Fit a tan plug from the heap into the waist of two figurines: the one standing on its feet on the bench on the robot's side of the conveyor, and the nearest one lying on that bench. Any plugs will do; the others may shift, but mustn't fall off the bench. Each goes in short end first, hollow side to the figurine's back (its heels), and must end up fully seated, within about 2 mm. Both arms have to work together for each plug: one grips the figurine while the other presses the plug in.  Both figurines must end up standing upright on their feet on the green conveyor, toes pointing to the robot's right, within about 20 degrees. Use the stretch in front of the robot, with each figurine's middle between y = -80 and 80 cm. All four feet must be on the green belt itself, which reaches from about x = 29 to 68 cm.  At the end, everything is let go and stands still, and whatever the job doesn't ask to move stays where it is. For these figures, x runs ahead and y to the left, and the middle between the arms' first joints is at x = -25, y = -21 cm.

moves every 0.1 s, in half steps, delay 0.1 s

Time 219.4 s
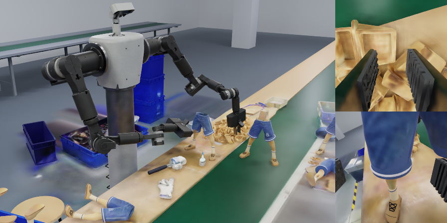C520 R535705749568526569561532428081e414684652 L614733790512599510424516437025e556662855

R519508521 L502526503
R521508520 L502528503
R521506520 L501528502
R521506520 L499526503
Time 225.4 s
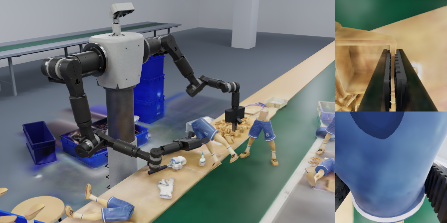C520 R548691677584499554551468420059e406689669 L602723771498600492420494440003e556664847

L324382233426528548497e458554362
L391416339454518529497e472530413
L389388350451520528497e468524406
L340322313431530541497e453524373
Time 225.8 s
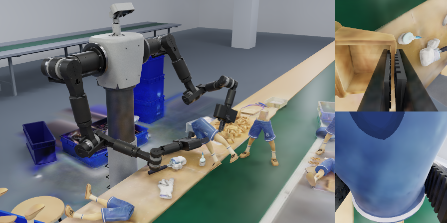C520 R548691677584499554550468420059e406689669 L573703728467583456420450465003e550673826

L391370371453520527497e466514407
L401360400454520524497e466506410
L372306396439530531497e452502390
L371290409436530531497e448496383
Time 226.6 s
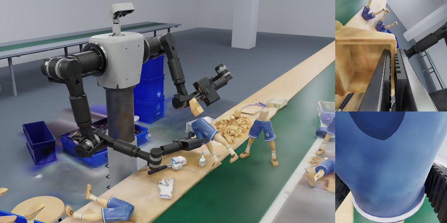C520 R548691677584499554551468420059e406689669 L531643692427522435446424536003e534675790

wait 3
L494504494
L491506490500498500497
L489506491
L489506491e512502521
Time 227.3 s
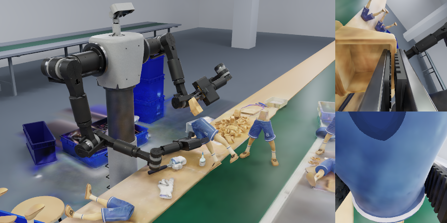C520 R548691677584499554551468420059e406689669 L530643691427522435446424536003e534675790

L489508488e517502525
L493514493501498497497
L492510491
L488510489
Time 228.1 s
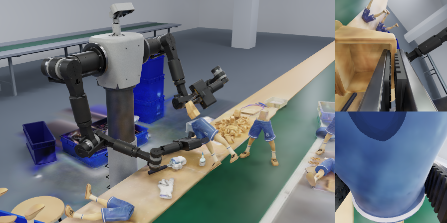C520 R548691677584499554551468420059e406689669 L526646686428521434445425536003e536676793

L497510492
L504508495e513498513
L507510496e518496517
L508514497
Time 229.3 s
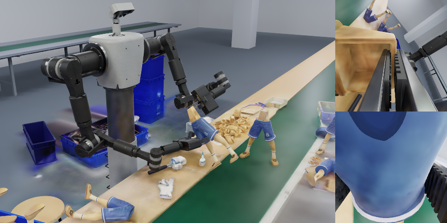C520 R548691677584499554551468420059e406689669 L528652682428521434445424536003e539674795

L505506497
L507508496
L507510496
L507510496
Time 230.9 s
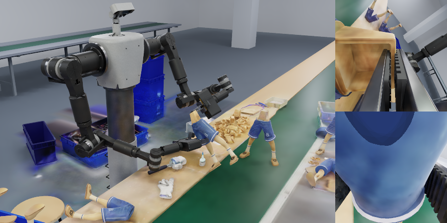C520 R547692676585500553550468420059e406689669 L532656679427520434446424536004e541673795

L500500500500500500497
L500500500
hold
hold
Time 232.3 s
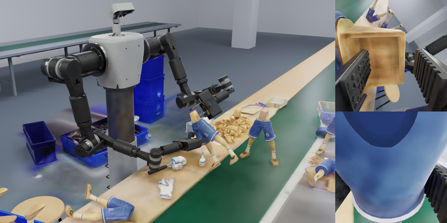C520 R547691677585499553550468420059e406689669 L533657680428521434446424535043e542672795

L521486517500500500525
L532472529500500500525
L540466534499498498521
L540466534499500498510
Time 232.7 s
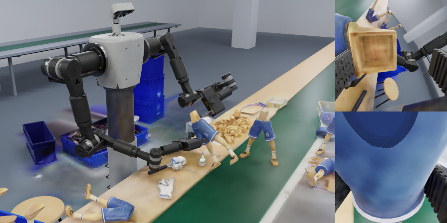C520 R547691677585499553550468420059e406689669 L538654685428520434446423535073e545671797

L523482520
L511496505
hold
hold
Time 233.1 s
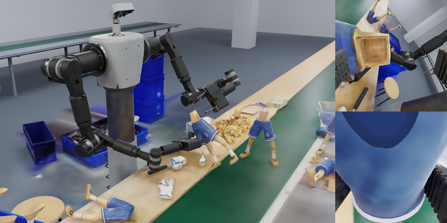C520 R547691677585499553550468420059e406689669 L543650688428521434446424536080e548669799

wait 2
R505500504503498501490e506498494
R513504515509490506490e519494475
R521510524513482513490e536488449
R530518523515476519490e552478424
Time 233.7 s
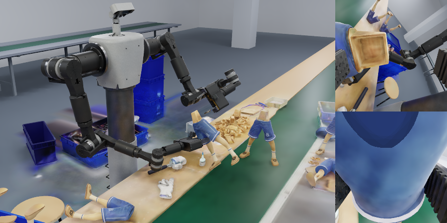C520 R549692679582499558555474421059e409687665 L543650688428521434446424536080e548669799

R532526515517472525490e564468406
R529536493517474532490e570454393
R528542462514478539490e571442387
R523544431509484542490e569432388
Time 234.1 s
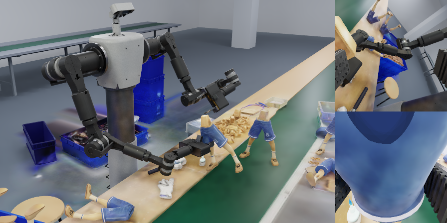C520 R554699682569506572572500431059e421681647 L543650688428521434446424536080e548669799

R520540402505494543490e561426394
R517530385502500539490e550424403
R511522384502504532490e543428420
R508508398500506522490e530442441
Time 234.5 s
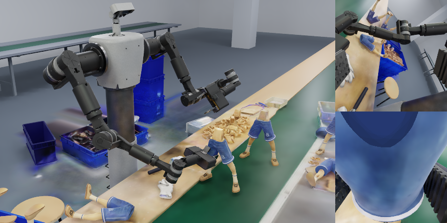C520 R557707663562521576571527435059e432667627 L543650688428521434446424536080e548669799

R505502432497504514490e517462464
R503498472499502506490e509484484
R503498493
hold
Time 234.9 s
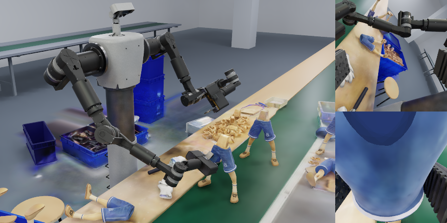C520 R558708651562526574567533433059e436660620 L543650688428521434446424536080e548669799

hold
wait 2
R500502500
R500504500
R500504500
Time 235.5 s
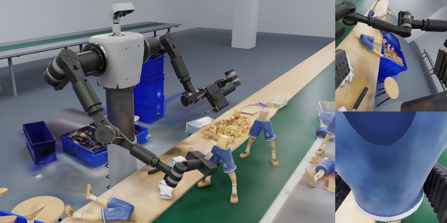C520 R558709651561527574567532433059e436660620 L543650688428521434446424536080e548669799

R500506500
R500506500
R500504500
R500500500
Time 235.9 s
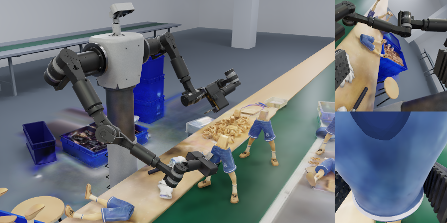C520 R558709652561526575568531433059e437660621 L543650688428521434446424536080e548669799

hold
hold
hold
R500502500500500500522
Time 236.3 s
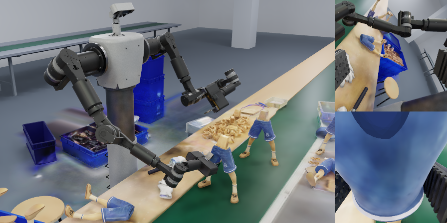C520 R558709652561526574567532433059e437660621 L543650688428521434446424536080e548669799

R500500500500500500522
R500500500500500500516
hold
hold
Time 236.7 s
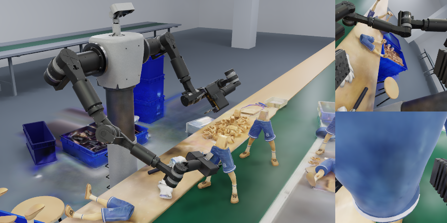C520 R558709652561526574567532433080e437660621 L543650688428521434446424536080e548669799

hold
R492490488
R484482477
R471472457
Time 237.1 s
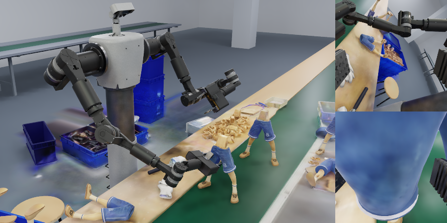C520 R557707650562526575567532433080e435660619 L543650688428521434446424536080e548669799

R461464446
R457460440
R457460440
R474480462
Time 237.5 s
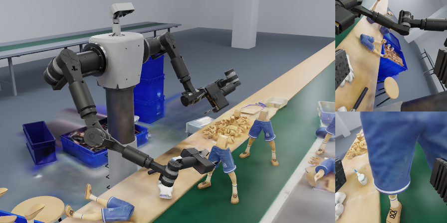C520 R550699640562526575567532433080e426662611 L543650688428521434446424536080e548669799

R492496484
R499500498
hold
L501506502503498501500e499502503
L508524504512496499500e496504505
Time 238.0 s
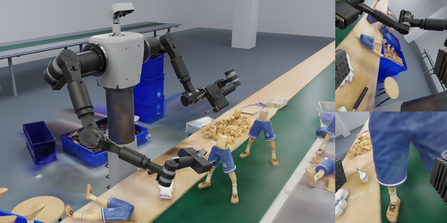C520 R548697637562526574567532433080e423662607 L543650688428521434446424535080e548669799

L518550512523492499500e494508506
L528570520531488499500e491510511
L536590529540482499500e488514515
L546608539548478499500e486516519
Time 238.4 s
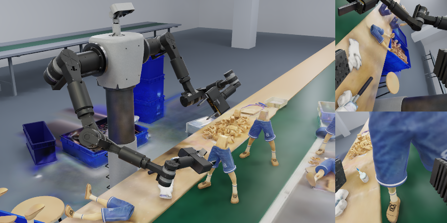C520 R548697637562526574567532433080e423662607 L547662691433534434443419516080e547671801

L553618553555472499500e486518522
L561626570560466500500e482520524
L568626582562462499500e481520525
L570624597565456500500e481520525
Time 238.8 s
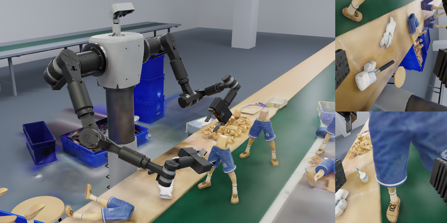C520 R548697637562526574567532433080e423662607 L560688703447561441445423468080e543674805

L572618613567450498500e479520529
L571610626565446497500e477520530
L568596633562444495500e477520527
L562580639560442493500e477518527
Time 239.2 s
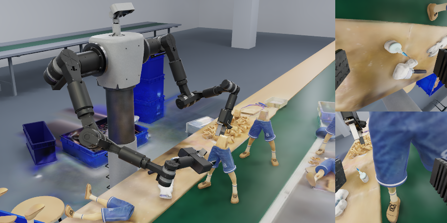C520 R548697637562526574567532433080e423662607 L576712728468587462467452418080e539678810

L555564642558440492500e479516526
L546550636551442490500e479516526
L537536630545446489500e481514525
L529524618541452489500e483512521
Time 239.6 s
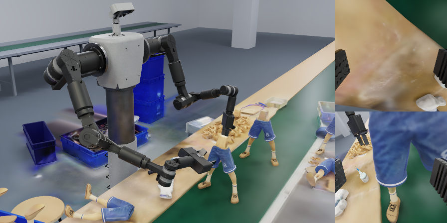C520 R548697637562526574567532433080e423662607 L587725757485598491508492401080e535681815

L522514601535458488500e485510517
L514508582527466489500e487508516
L509506559519476492500e489506512
L504502534511486495500e494504506
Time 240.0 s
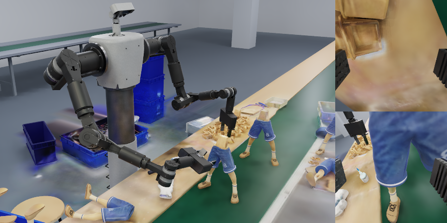C520 R548697637562526574567532433080e423662607 L592728777492599511536513408080e533683819

L501500512503496498500e498502504
hold
hold
hold
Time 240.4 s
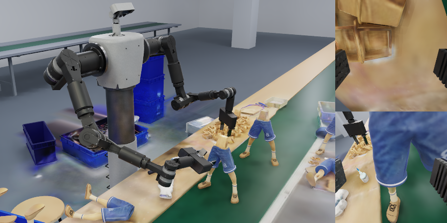C520 R548697637562526574567532433080e423662607 L592728780493599514540515410080e532684820

hold
R498502501e499500498
R493502504499498503500e498500497
R486502505500496507500e496498493
R480502506501496512500e492496488
R471504507500494517500e489494483
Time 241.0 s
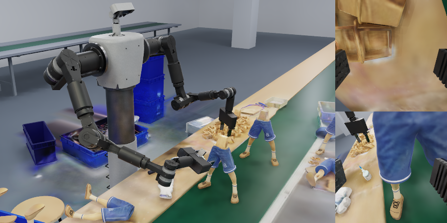C520 R546698638559528576567535434080e422661606 L592728780493599514540515410080e532684820

R464506507497492521500e489492481
R458508506497492524500e487490477
R451512506497492528500e483488475
R443516502497494531500e482488473
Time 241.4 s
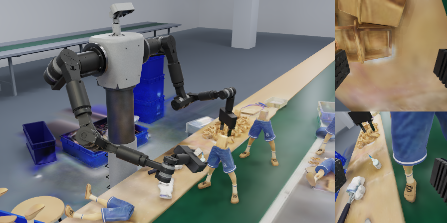C520 R538700640549538578563546438080e420660602 L592728780494599514540515410080e532684820

R438518498494494533500e478486471
R430522497491496537500e477484470
R426522494488498539500e474484469
R419526487485500542500e473482467
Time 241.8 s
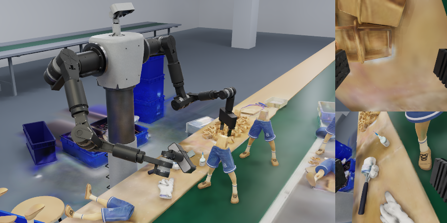C520 R524704641534553578551559437080e415657597 L592728780494599514540515410080e532684820

R417528481484502544500e473480467
R411528476481506544500e473478467
R411526471479508543500e470478467
R406528465477510545500e470478467
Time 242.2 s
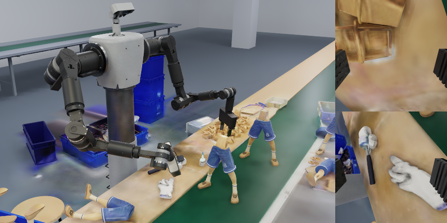C520 R506710637515571569527564428080e410653590 L592728780494599514540515410080e532684820

R408524461474514544500e470476470
R408522456472516541500e467476469
R407518452470518537500e465476470
R408516449469520536500e467476472
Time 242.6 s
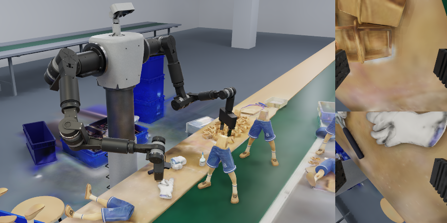C520 R486715629497585553498553415080e404648584 L592728780494599514540515410080e532684820

R412512448467520534500e470476474
R416508448468522531500e472476476
R422504449469522526500e471476479
R425502449470520523500e472478480
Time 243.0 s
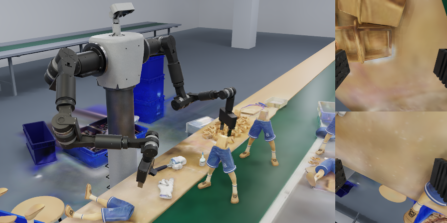C520 R468718618482593533473528408080e398644579 L592728780494599514540515410080e532684820

R433500454470520520500e474480484
R440496458471518517500e477480484
R444494460473516513500e478482486
R453494466478516510500e479484487
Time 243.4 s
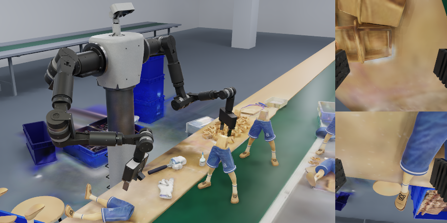C520 R455718608472595516457502410080e393640576 L592728780494599514540515410080e532684820

R459494472481514508500e483488490
R468494478486510507500e488490493
R477496484489506505500e492492496
R489498491492504503500e496496498
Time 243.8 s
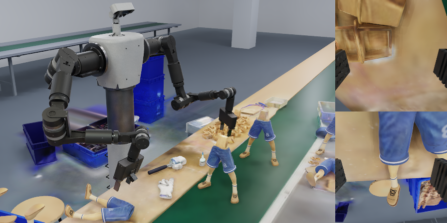C520 R447716603467594506449488415080e390638574 L592728780494599514540515410080e532684820

R495500496e499498498
hold
hold
hold
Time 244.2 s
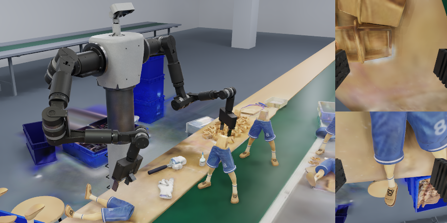C520 R446716602466594504448485416080e390637574 L592728780494599514540515410080e532684820

hold
R497510502 L499508503500500500460
R493522504 L498516504500500500460
R489526505 L498518504501500502460
R488526503 L498518504501500502476
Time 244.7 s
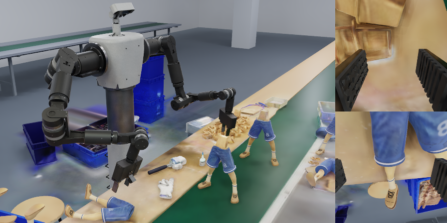C520 R446719602467594504448485416080e389638574 L592730780494599513540515410040e531684820

R489526502 L498518504500500500488
R489526502 L498520504
R488526503 L496520505
R488526503 L496518505
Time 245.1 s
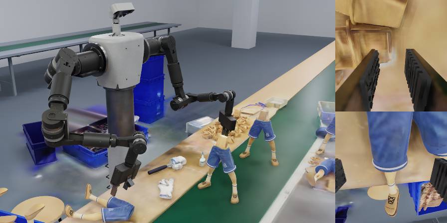C520 R444724603467594504448485416080e388640575 L592733781493599513540515409024e530685821

R489526502 L498518504
R489526502502500499500 L498520504
R491526504 L498520504
R488526503 L498518504
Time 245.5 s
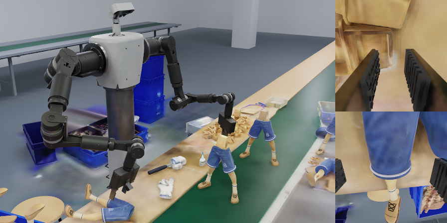C520 R442729603467594504447486416080e386642576 L591737782493599513540515410023e529685822

R488526503 L498518504
R488526503 L498518504
R489528502 L498520504
R489528502 L498520504
